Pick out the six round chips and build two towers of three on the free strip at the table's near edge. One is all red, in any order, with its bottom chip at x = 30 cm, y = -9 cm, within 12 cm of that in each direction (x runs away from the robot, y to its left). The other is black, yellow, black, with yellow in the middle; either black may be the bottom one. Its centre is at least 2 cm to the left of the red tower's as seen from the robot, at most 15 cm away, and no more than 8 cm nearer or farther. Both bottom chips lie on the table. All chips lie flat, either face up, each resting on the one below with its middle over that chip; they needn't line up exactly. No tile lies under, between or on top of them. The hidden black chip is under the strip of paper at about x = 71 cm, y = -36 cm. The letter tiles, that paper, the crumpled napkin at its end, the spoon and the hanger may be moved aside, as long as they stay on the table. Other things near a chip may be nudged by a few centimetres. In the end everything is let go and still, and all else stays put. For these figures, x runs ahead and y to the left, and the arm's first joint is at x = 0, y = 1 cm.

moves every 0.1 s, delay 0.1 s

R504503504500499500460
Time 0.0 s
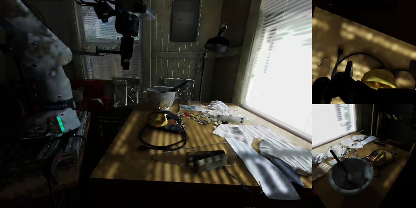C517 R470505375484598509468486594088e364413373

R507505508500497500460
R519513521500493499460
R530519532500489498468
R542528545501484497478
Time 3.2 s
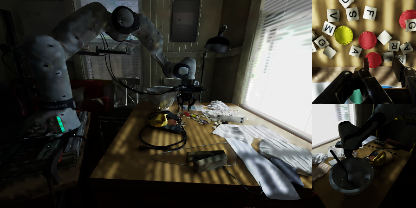C517 R555576464500600500401500513042e458455422

R502500499
hold
hold
hold
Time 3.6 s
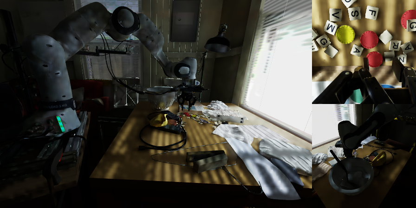C517 R555575464500600500401499512042e458455421

hold
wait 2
R503502501
R507505503500500499500
R507506503
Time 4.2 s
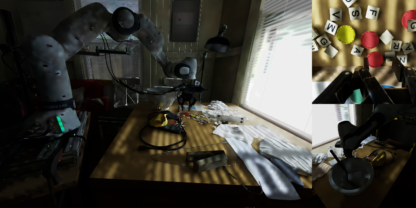C517 R556576464500600500401500512042e459456421

R506509502
R504510501
R503508500
R502508500
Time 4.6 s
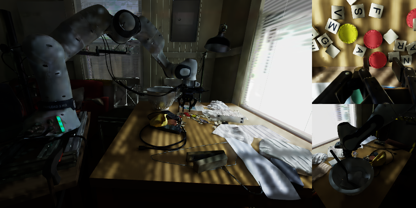C517 R557578464500600500401500511042e459458422

R501508500
R501508500
R501509500500501500500
R502506501
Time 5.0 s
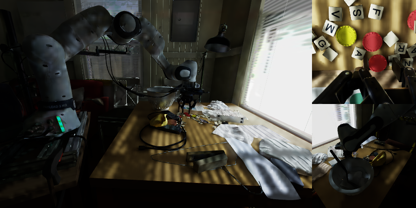C517 R556580464499600499401499511042e460459422

R502504501
R502502501
R501502501
R501502501
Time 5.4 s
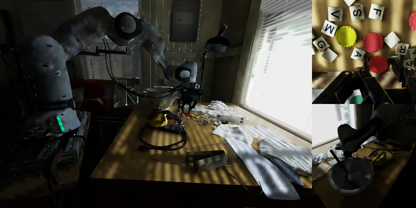C517 R556581464499600499401499511042e460460422

R501502501
R501502501
R501502501
R501502501
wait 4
R500501500501500499460
R500501500501500499460
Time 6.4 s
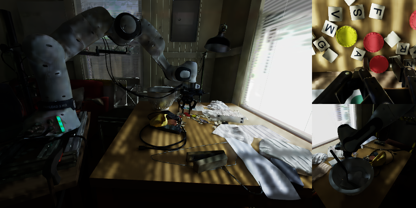C517 R557581464499600499401499512041e460460422

R500501500501500499461
R498502498500500500471
R498496497500500500471
R497489495500500500471
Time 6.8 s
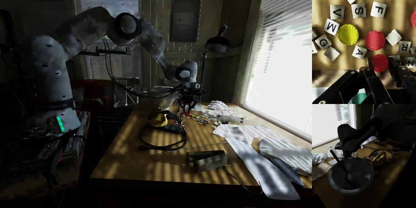C517 R557580464500600500401500512029e460459422

R496472494
R495455493500502500490
R484434488500505500490
R471418482499507501490
R447425467499511502490
R427438453498514503490
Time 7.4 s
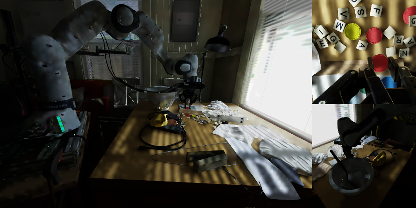C517 R557568464502600502402502517029e457451419

R411458442498516503490
R404473437498516502490
R401481435498516501490
R401484436499515500490
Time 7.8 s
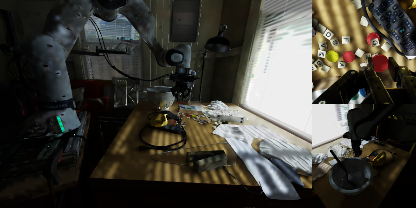C517 R539558451499600501405499532029e444432413

R402484437499515499490
R403484438500515499490
R404486439501516499490
R406488441501517499490
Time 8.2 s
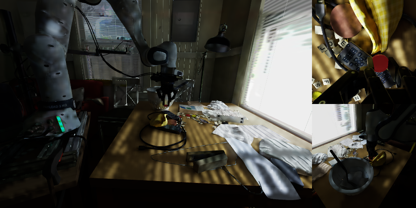C517 R514558435499600499412499547029e430419405

R408495443501517499490
R410502445502516499490
R418519451502512499490
R426533456502509499490
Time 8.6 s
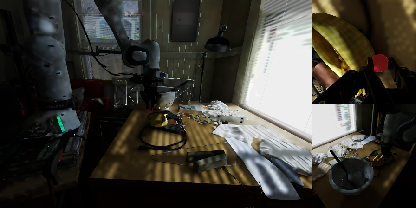C517 R490561419499600498420500560029e417411396

R443541465502506499490
R457545473501505499490
R474535482501504499490
R485527487
